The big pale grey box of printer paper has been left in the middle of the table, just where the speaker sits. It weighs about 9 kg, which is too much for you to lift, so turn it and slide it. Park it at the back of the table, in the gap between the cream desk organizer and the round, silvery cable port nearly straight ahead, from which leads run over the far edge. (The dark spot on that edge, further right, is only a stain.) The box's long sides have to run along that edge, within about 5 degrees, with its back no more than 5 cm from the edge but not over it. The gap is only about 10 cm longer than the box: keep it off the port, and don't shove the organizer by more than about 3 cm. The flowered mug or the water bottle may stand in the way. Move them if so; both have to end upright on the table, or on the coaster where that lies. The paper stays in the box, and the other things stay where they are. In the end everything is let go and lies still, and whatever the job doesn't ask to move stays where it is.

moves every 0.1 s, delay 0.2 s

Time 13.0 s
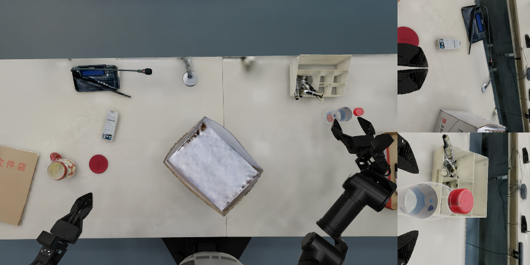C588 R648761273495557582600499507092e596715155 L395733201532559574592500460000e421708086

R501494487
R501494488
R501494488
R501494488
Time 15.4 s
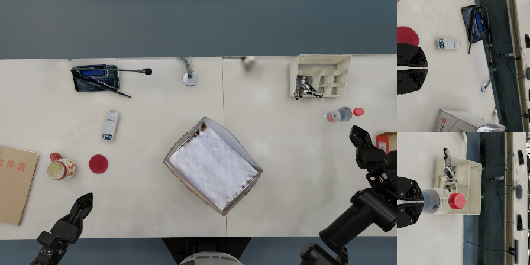C588 R648748261494557582600500507001e596718146 L395733201532558574592500460000e415698080

R500498498 Le495491495
R500498498
R500498498
R501498498
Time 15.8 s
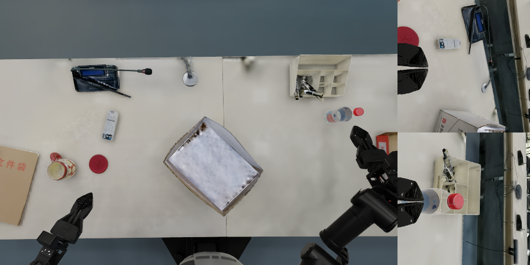C588 R648747261494556582600500507000e596718146 L395733201532559574592500460000e414696079

R501498498
R501498498
Le496493497
Le496493497
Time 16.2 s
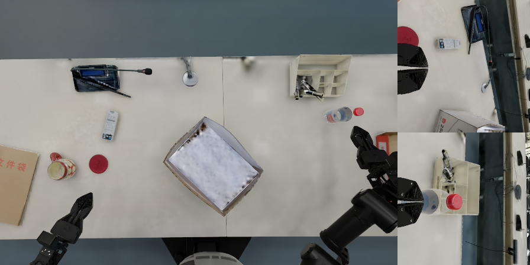C588 R648746261494556583600500507000e596718146 L395733201532558574592500460000e414696079

hold
hold
hold
hold
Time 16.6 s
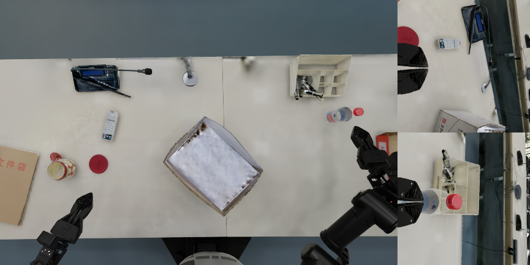C588 R648745261494556582600500507000e596718146 L395733201532558574592500460000e413695078

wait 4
L501500504501501501500e498501501
L504501514503504503500e492502506
L509503528505508505500e483503513
L517505540507511508500e474503520
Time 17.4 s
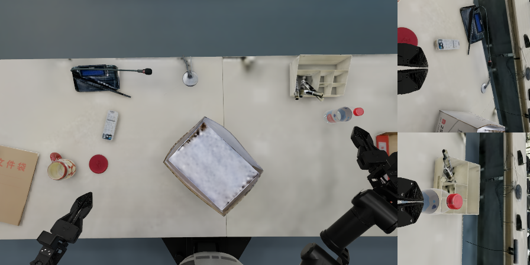C588 R648745260494556582600500507000e596718145 L395733203532558575591502459000e411694079

L526507547508515511500e469502526
L538509550509519512500e464500532
L547510550511522513500e462497537
L557514544511525513500e462494541
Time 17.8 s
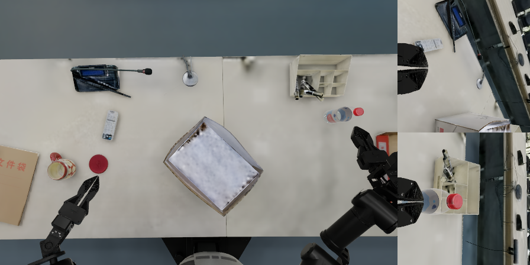C588 R648745260494556582600500507000e596718145 L402734220537554576581521445000e401695088

L564518532511527513500e463490544
L567522518510528513500e466485544
L565527502508528513500e469481544
L559530487507529512500e473478542
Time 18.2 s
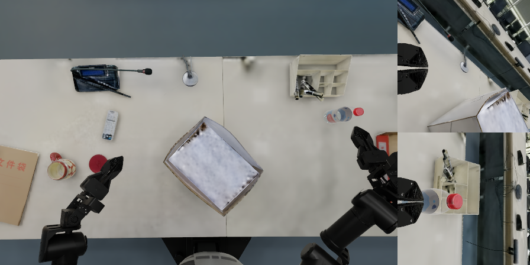C588 R648745260494556582600500507000e596718145 L426738235553548569551547428000e387691105

L550533473505528510500e478477539
L536533465502525508500e482476535
L525530460500523507500e486477530
L513526463499518506500e490480524
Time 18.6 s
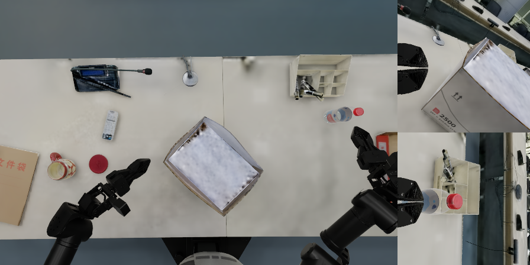C588 R648745260494556582600500507000e596718145 L448749229570551550512561422000e377683121

L506520470498513505500e493484517
L502512480499508503500e496490510
L501504492500503501500e499496504
L500502497
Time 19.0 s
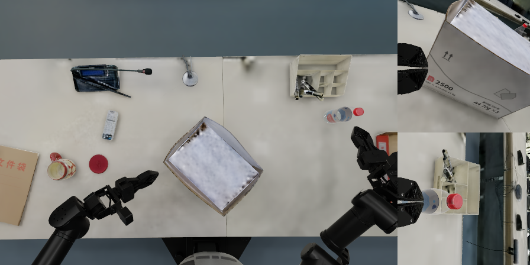C588 R648745260494556582600500507000e596718145 L453757215576556533489561422000e374675131

L500502499
hold
hold
hold
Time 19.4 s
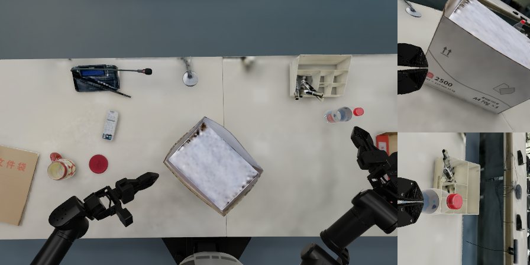C588 R648745260494556582600500507000e596718145 L453758214576556532487561422000e374674131

hold
L500500500e500502500
L500499504503501499500e501505501
L501498509507501497500e503510502
L504498510510501495500e505516504
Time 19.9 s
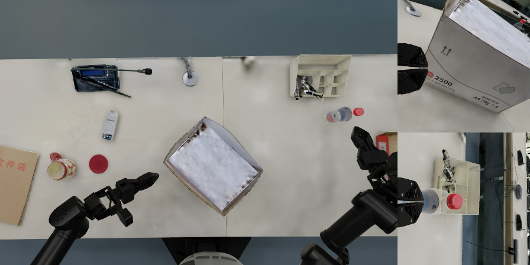C588 R648745260494556582600500507000e596718145 L453758214577556532487562422000e374675131

L508498509511503494500e507520506
L513498508511506493500e508523511
L518498506512507492500e510524517
L524498502511509491500e511524521
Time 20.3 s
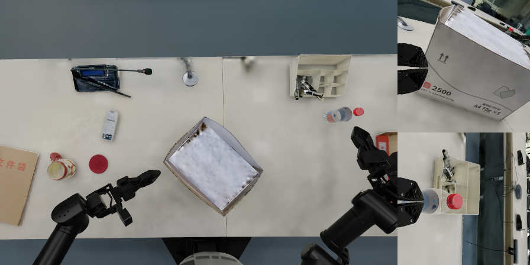C588 R648745260494556582600500507000e596718145 L456757217582545536489573433000e376681133

L528498496509512491500e513523526
L528498494508514492500e513519530
L526498491506514493500e513515532
L523498490504514494500e513511532
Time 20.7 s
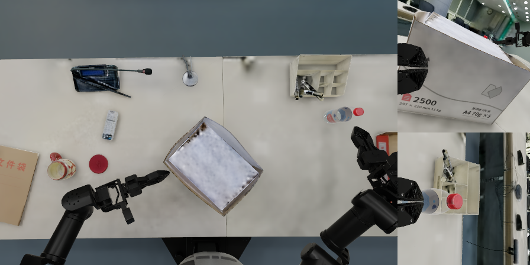C588 R648745260494556582600500507000e596718145 L466756216592528527490584446000e381690142

L518498489503514496500e512507531
L512499492502512497500e510503527
L507499494501509498500e508501521
L504500496500505499500e504500512
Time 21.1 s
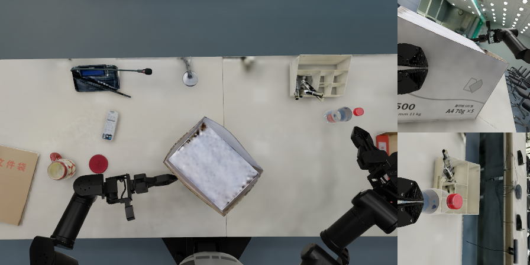C588 R648745260494556582600500507000e596718145 L474755211598519510487588454000e386695153

L502499499e501500504
hold
hold
hold
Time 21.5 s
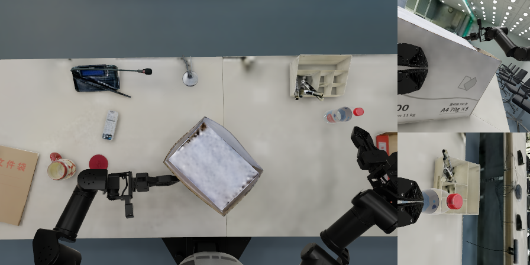C588 R648745260494556582600500507000e597718145 L476755209598518503486588455000e388695158

hold
R495500501500497499500e503499498
R480499501500489497500e510497491
R456501497499478495500e518493482
R432509487496469495500e525489474
R411522469493461497500e531483469
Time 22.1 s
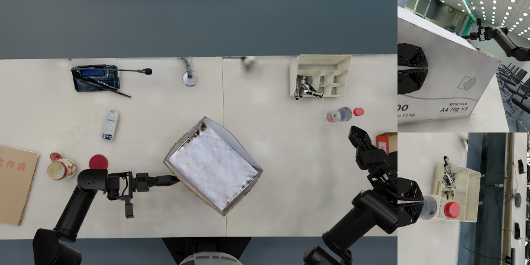C588 R639744261483557581597496523000e601715141 L476755209598518503486588455000e388695158

R395535444489455500500e534476467
R390546412484452505500e535470467
R394547381479451510500e534465470
R443531420485473506500e519478483
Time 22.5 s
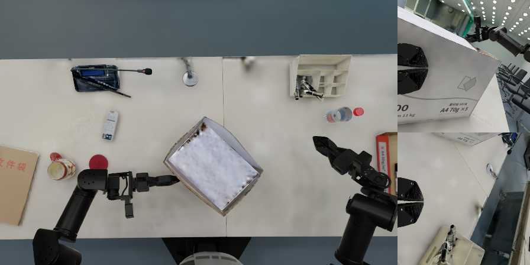C588 R603752246445563555571501570000e611709131 L476755209598518503486588455000e388695158

R452522410484475509500e518477486
R441510372478467517500e524465486
R448505349471467520500e524461487
R466490364472474519500e519464493
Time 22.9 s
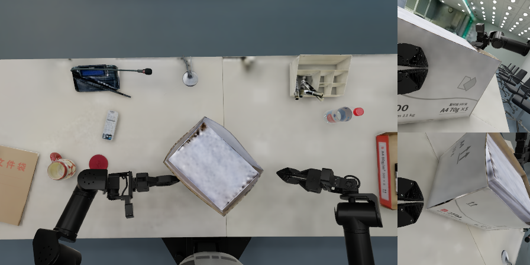C588 R571762206418558505526529592000e621697122 L476755209598518503486588455000e388695158

R481480391476482516500e515470497
R491479421481489513500e510477499
R496486453488494508500e506487500
R499495481495497503500e502495500
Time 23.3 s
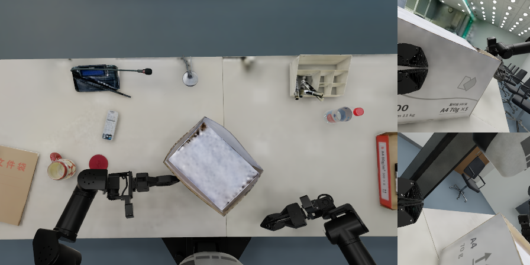C588 R556756157412527460483560578000e629684119 L476755209598518503486588455000e388695158

R499498496
hold
hold
hold
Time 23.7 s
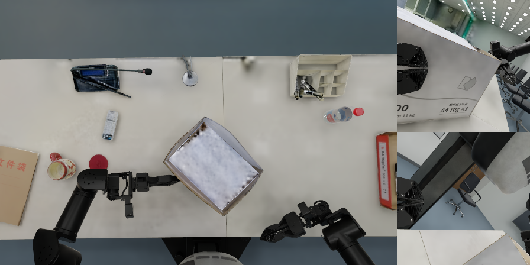C588 R555754149413519455477565573000e630681120 L476755209598518503486588455000e388695158

R496501501501502501500e500500499
R487505502502505503500e498504496
R475510502503510505500e494511491
R463512505504515508500e490518486
R454512507505520511500e486523483
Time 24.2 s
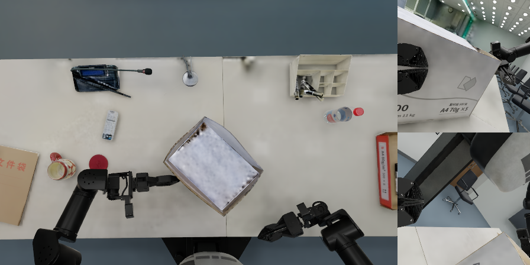C588 R552755150410518460479562576000e629683118 L476755209598518503486588455000e388695158

R446510512504524512500e482526481
R443505516502528513500e478529479
R444499521501531514500e474530479
R449497524499533513500e470530479
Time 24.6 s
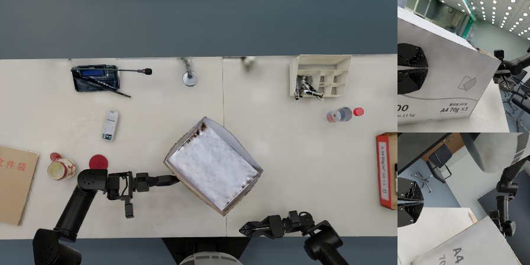C588 R532759157400506493497553585000e622692112 L476755209598518503486588455000e388695158

R456494526496534513500e467529480
R465492525493534513500e465528482
R474493521491533513500e464525484
R482495517489531512500e464522486
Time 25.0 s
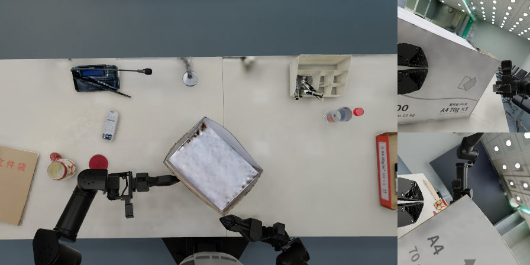C588 R514757170410488542529555578000e610704104 L476755209598518503486588455000e388695158

R487499511487527511500e466519488
R493500506487524510500e468515491
R496502502488521508500e471513493
R496504498490516507500e476510495
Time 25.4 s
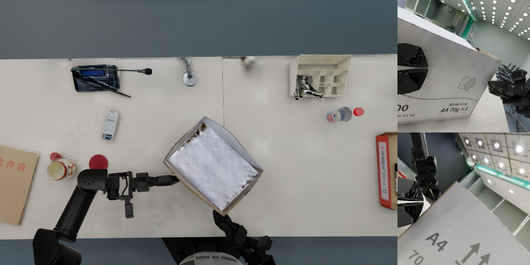C588 R509755179441485579548572550000e596712099 L476755209598518503486588455000e388695158

R497504497492511505500e482507496
R497503497495506503500e490503498
R498500498e496501499
hold
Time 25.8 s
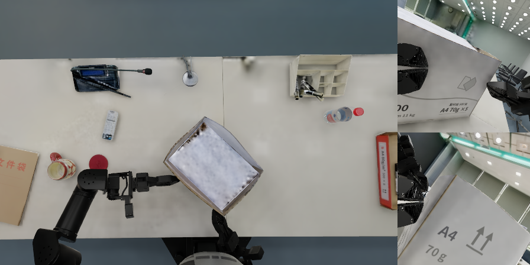C588 R509756179461491592550582529000e587716098 L476755209598518503486588455000e388695158

hold
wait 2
R503500505 L502500504
R506500509 L505500508
R507501509 L506500507
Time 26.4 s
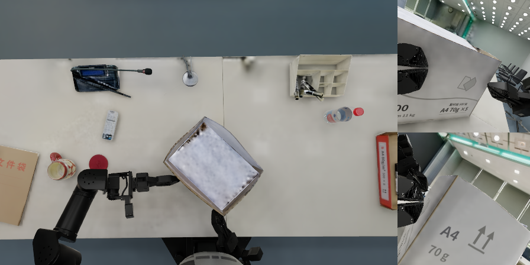C588 R509756179462492592550582528000e586716098 L476755210598518503486588455000e388695158

R506500507 L505501504
R505499505 L504500504
R506499506 L504498506
R507499507e503497497 L504496507
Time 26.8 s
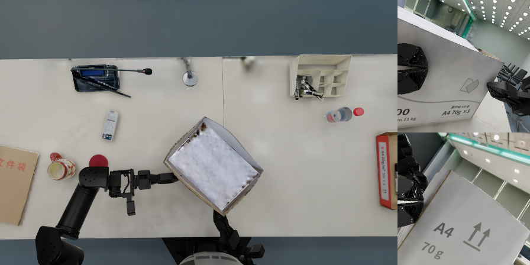C588 R511756181461492592549582528000e589716099 L477755211598518503485588454000e390696160

R508499508e502497496 L504495509
R510500509 L504494510
R511499510 L505494511
R512499511 L505493511
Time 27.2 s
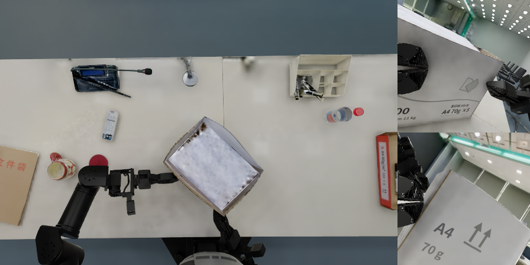C588 R510756181460492591549583528000e589715098 L477755211598519501484587454000e390696161

R512499511501502499500 L505493512e499496504
R512499511502502499500 L505493512
R512500511502503499500 L505493512
R512500512501503499500 L505493512502498499500
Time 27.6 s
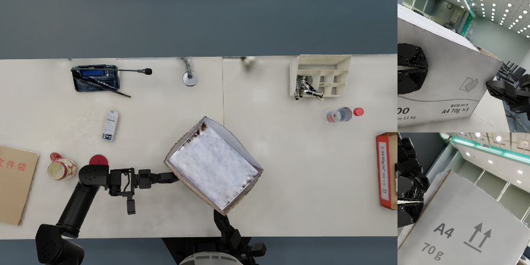C588 R511756181459492591548583529000e591715098 L478755212598520501483587453000e390695162

R514500512501503499500 L506493512502498499500
R515500513501502499500 L507493513502497498500
R514500513 L507493513501497498500
R500500500500500500500 L500500500500500500500
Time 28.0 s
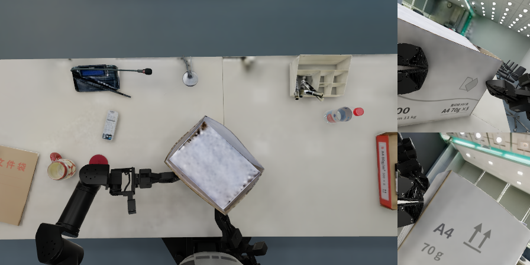C588 R512756182458492590548582530000e591715099 L478755212598520501482587454000e390695162

L500500500
hold
hold
hold
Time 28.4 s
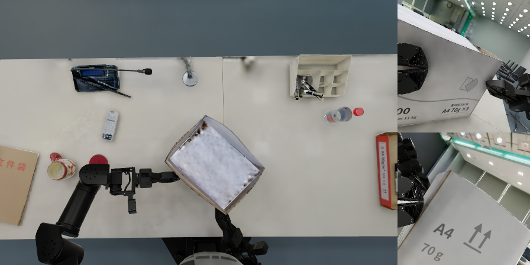C588 R512756182458492590548582530000e592714099 L479755212598520501482587454000e390695162

hold
R503500503 L500498503
R505500505 L500497506
R506500506 L500496508
R508500508 L500495509
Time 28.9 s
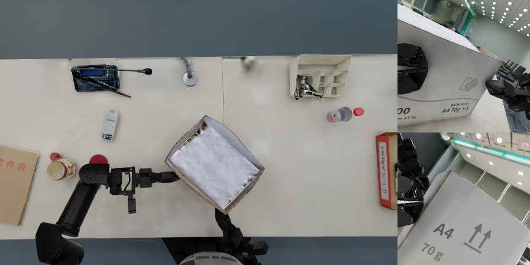C588 R512756182457492590548582530000e592714099 L479755212598521500482587453000e391695163

R509500509 L500494511
R510499510 L500493512
R511499511 L500493513501497499500
R512499512 L500492514501497499500
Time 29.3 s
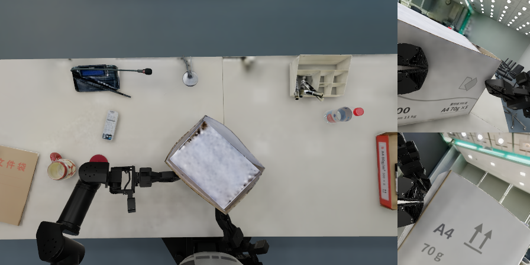C588 R512756182456492589547583531000e594714100 L479755213598521498480586453000e391695164

R513499513 L501493514502497498500
R513500513501502499500 L501493514502497498500
R513500512 L502493513502497499500
R513500513 L502493513502497499500
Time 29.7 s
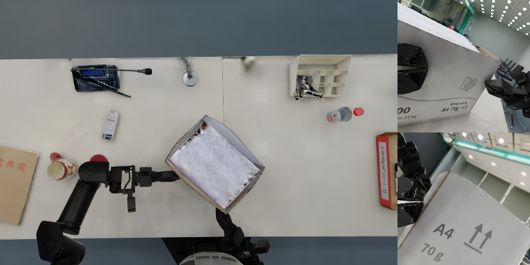C588 R513756183455492589547583531000e595714100 L479755213598521498481586452000e391695164

R514500513 L503493513502497498500
R515500514502502499500 L503494514502497498500e500496506
R516500514 L504494514502497498500e501496506
R516500515501502498500 L505494514
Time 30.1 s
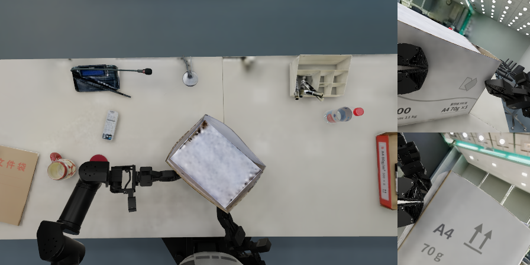C588 R514756183454492589547583532000e596713101 L479754214598521499481586452000e391695164

R516499515 L505494514501497499500
R517499516502502498500 L506494514502497499500
R516499515502502499500 L506494514502497499500
R516499515502502499500 L506494514502498498500
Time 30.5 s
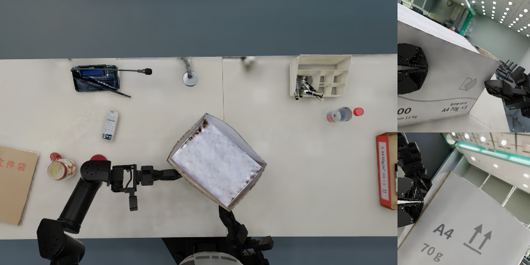C588 R516756185453492588547582533000e599712103 L480754215598521500482586452000e392694166

R515499515502502499500 L506494513502498498500
R516499516502502498500 L506494514502497498500
R515499515501502498500 L506494514502497499500
R500500500500500500500 L500500500500500500500
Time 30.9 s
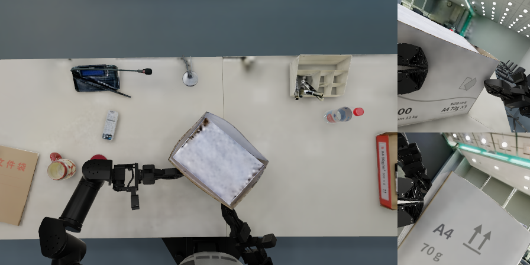C588 R518756186451491587547581535000e601712104 L482754216598520500482586453000e393695166

R500500500 L500500500
hold
hold
hold
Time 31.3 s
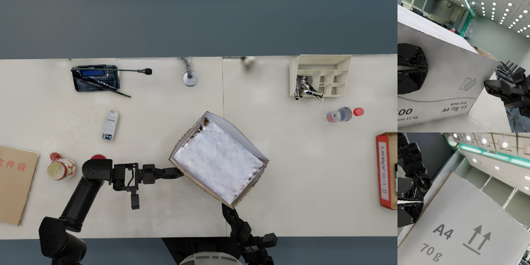C588 R519756187452491587547581535000e601711105 L482754216598520500482586453000e393695167

hold
L499504501503503504500
L497507502507507509500
L496506504508508510500
L496504504508508509500
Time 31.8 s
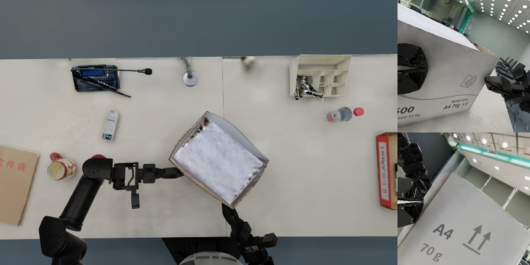C588 R519756187452491587547581535000e601711105 L482756216597524497477587456000e393694168

L497505503508509510500
L497505502508509510500
R502500502 L499500504505506505500
R503500504 L500497505
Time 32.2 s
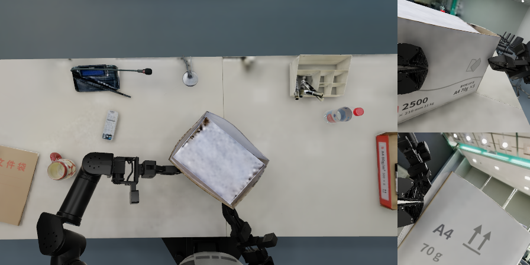C588 R519756187452491587547581535000e601711105 L480759218591539489459586470000e394692171

R504499505 L501495506
R506499507 L501494508
R507499508 L501493509
R508499509 L502493510
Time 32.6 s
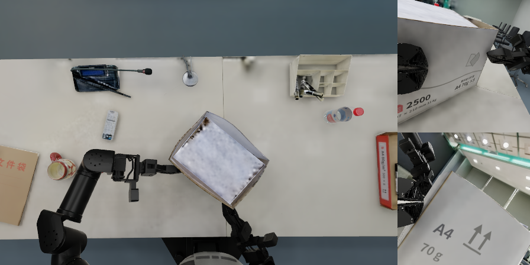C588 R519756186450491586546581535000e602711105 L479759218589543486455586474000e395691174

R508499510 L502492511e499493505
R509499511 L502491512502498499500e498492505
R510499511 L502491513502498499500
R510499512 L503491514502497498500
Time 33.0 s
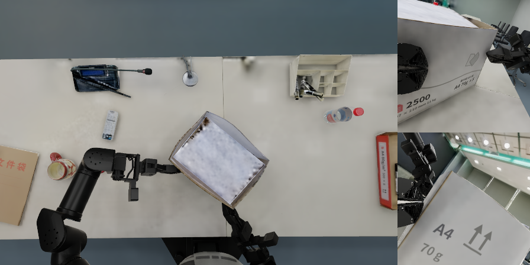C588 R519756186449491586546582535000e603711105 L479759218589543485454585474000e395690175

R511499513501502499500 L503491514502497498500
R511499513 L503491514502497498500
R512499513 L504491513502497498500
R513498513501503499500 L504491513502497498500
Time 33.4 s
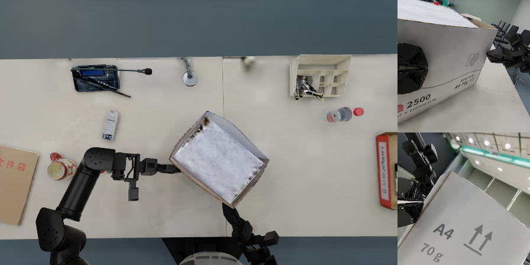C588 R519756187448491585545582536000e604710106 L479759218589543485454585474000e395689175

R514498514 L505492514503497498500
R514498515501502498500 L505492514503497499500
R514498515 L506492514502497499500
R515498516502502498500 L506492514502496498500
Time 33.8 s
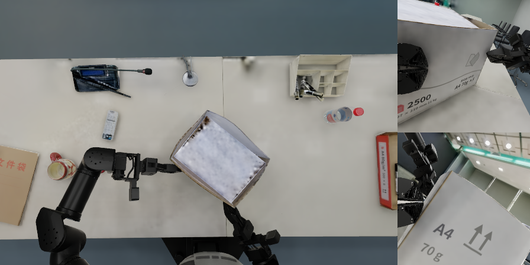C588 R520756187447492585545582536000e605710107 L480759219589544486454585474000e395689175

R515498516502502498500 L506492514502496498500
R516498516502502498500 L507492514502497498500e499495502
R515498516 L506492513502497499500e499495503
R515497516 L506493513503497499500
